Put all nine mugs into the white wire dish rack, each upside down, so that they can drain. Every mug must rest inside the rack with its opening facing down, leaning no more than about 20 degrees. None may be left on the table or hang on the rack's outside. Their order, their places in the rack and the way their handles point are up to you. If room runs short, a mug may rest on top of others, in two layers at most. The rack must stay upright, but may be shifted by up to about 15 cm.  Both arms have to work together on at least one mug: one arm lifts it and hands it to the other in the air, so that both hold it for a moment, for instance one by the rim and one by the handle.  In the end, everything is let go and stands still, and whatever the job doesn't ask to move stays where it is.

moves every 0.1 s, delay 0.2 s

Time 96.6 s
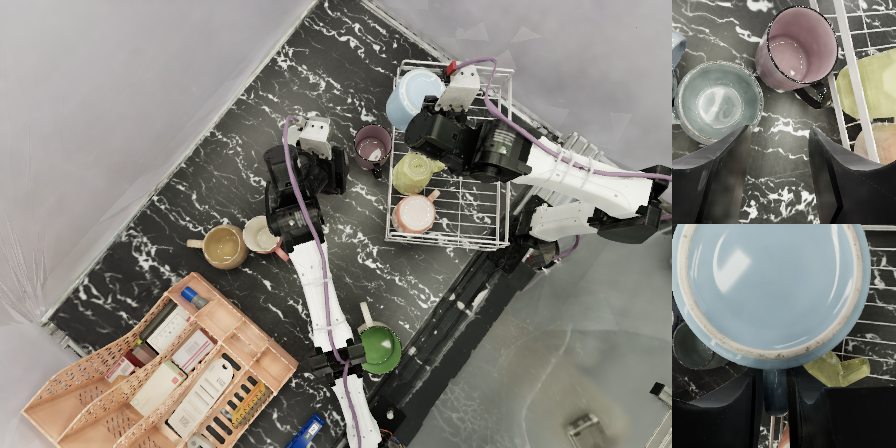C582 R538707327485568571598520502015 L498727314543558569590468471039

R529526520506519486490 L497500513509505507500
R527525517506517488490 L497485515512505507500
R526523514507516490490 L498485514512505507500
R525520514507515491490 L498486513511505506500
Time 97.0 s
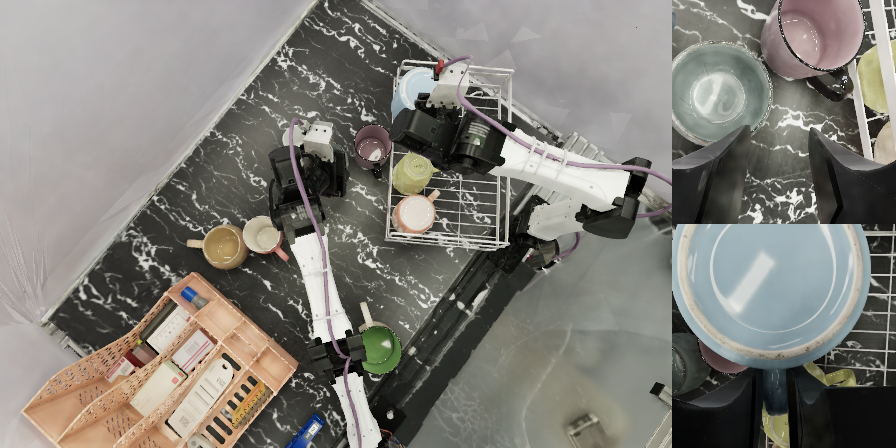C582 R540714331497570572600508496015 L499736313543562566590467472039

R522515514508515493490 L499491512510505506500
R521511514509515494490 L499491511510505506500
R521510515509514495490 L499491511509504505500
R522510515509513495490 L500493508506503504500
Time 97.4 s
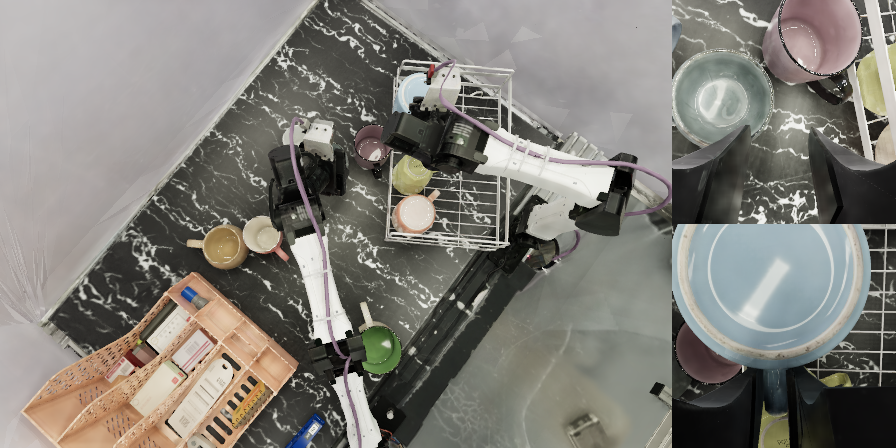C582 R540720332503571571600502494015 L498735314542561567590469471039

R522510515508513495490 L501496504503502502500
R522510515508512495490 L501497502
R522507513508512495490 L501506499
R523505511508511494490 L501510498
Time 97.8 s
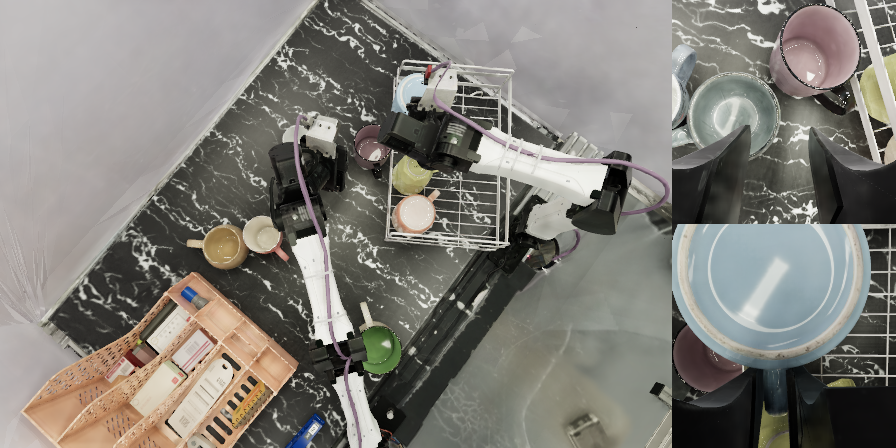C582 R540723333504570571600502492015 L498731317542557571591477465039

R524503510508511494490 L500510498497500498500
R524502510508511494490 L500510498497500498500
R524502510508511494490 L500509498
R525502510508511494490 L500508498
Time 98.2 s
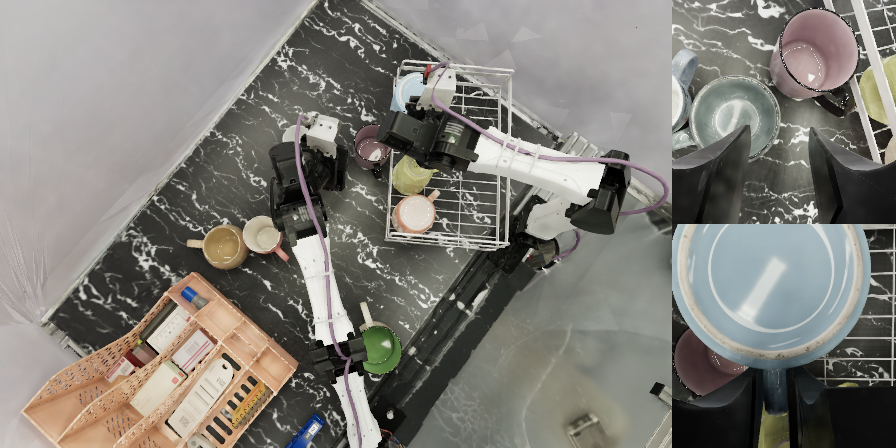C582 R539724334504570571600503491015 L498730317542557571591478465039

R523501509507511494490 L501505498
R519499508507509496490 L501501498
R514496506506508497490 L501497499
R510496504505505498490 L500496499
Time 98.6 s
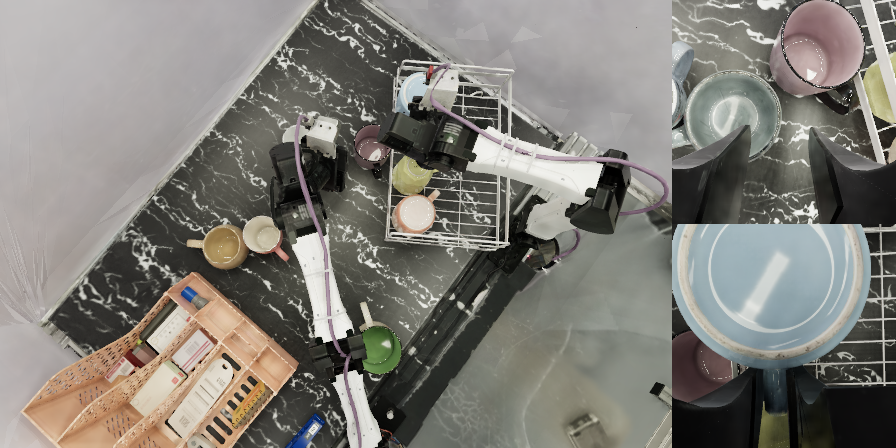C582 R542726335509568572599500488015 L498733317542558570591476465039

R506496503503503499490 L500497500
R503497502 L500496500
L501496501
L500497501
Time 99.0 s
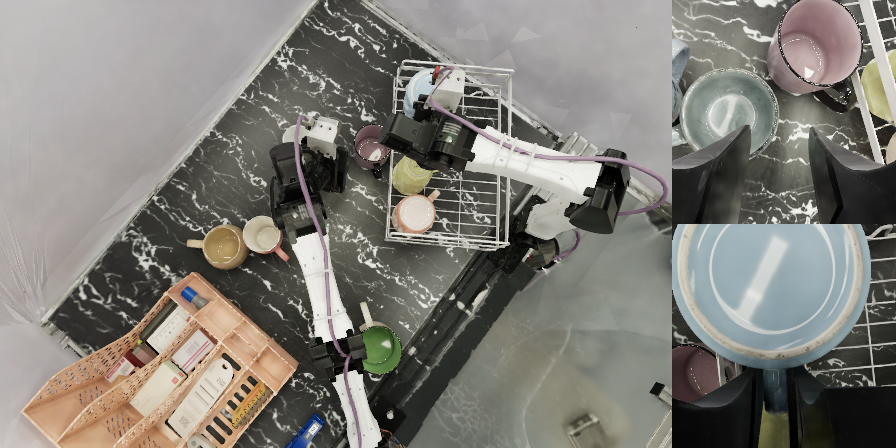C582 R545725336514565575598499482015 L498733317543558569590475465039

L499497501
L499498501
hold
L500502500
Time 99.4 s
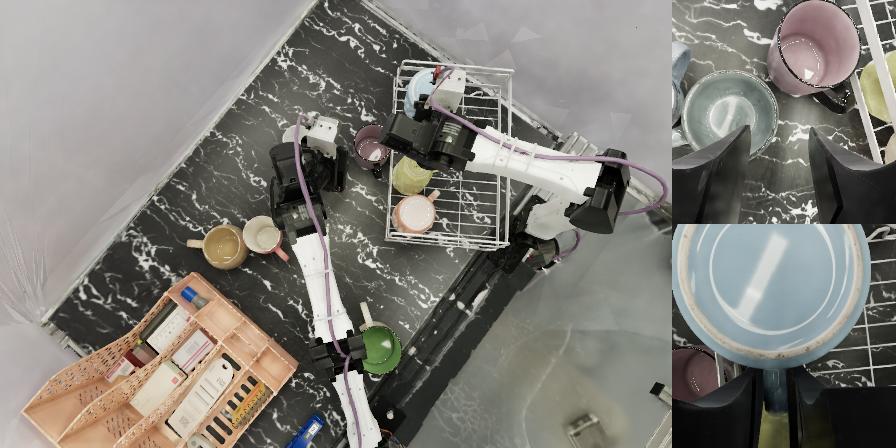C582 R545725337515565575598498482015 L498732317543558570590476465039

L500502500
L500502499
L500502500
L500502499
L500502499
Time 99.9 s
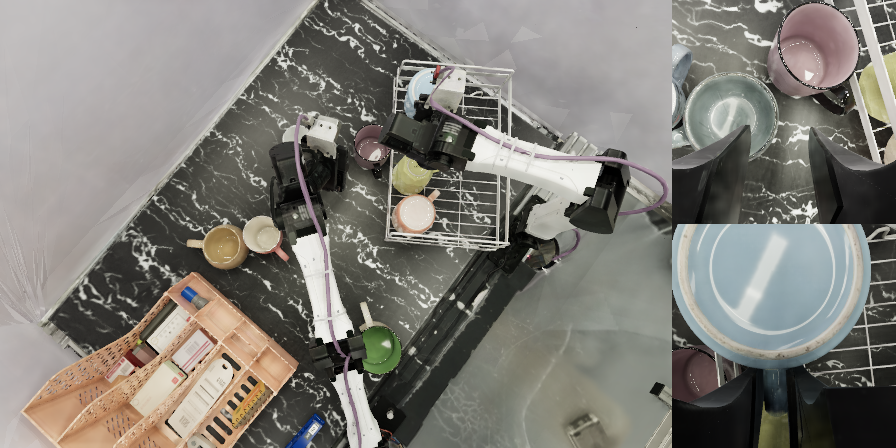C582 R545725337515565575598498482015 L498732317543557570590476465039

L500502499
L500502500
hold
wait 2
R498504501 L502500506502499501500
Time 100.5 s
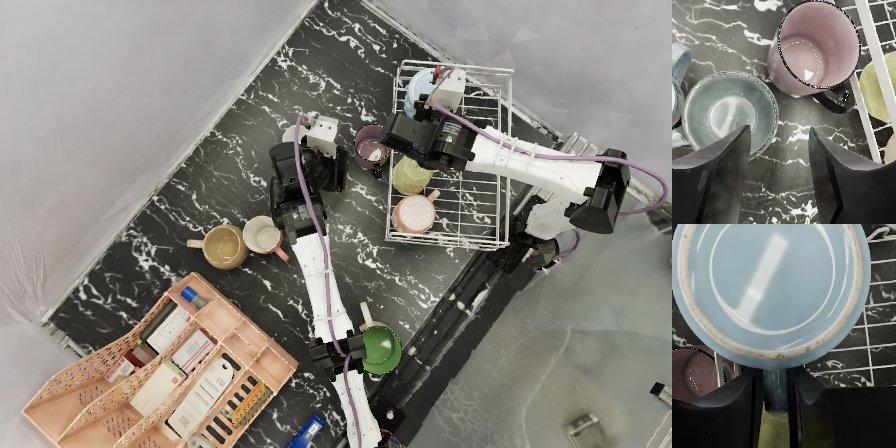C582 R545725337515565575598498482015 L498732317543558570590476465039

R496508503499500502490 L505498513504499501500
R495515506 L507513516502499500500
R494523508498501502490 L509527517501499500500
R494525507497500501490 L508532514499499500500
R494530508497500500490 L506529511
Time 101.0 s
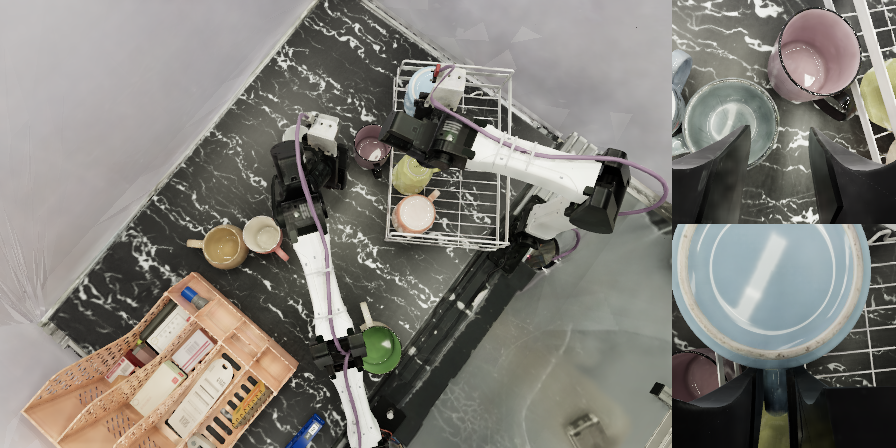C582 R545725338515564575598499482015 L499734319543557570590475465039

R493533508497499500490 L503517511502499503500
R493534507497499500490 L501514510503499503500
R493527504497499501490 L500506508503499503500
R492523503497499501490 L499506507503499503500
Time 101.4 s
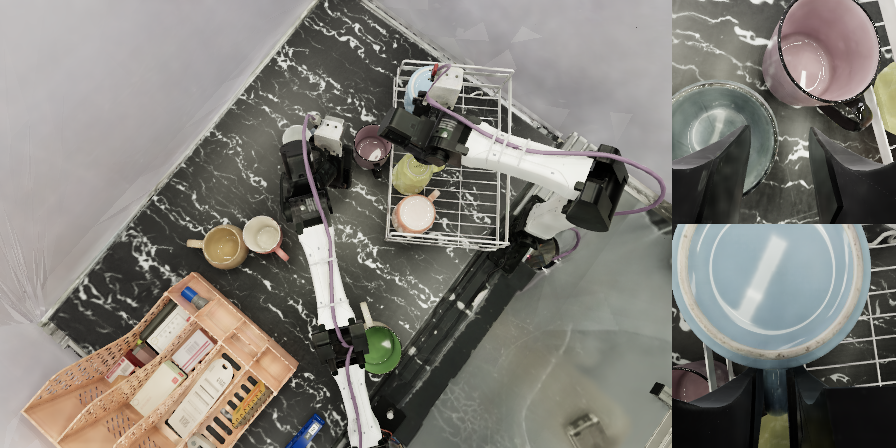C582 R546731341517564575598498480015 L502743320545558568589472465039

R492521503497499502490 L499503505503499503500
R494522503497499501490 L499505504503498503500
R496524502497499500490 L500504502502498503500
R496522501497499500490 L499498501501498503500
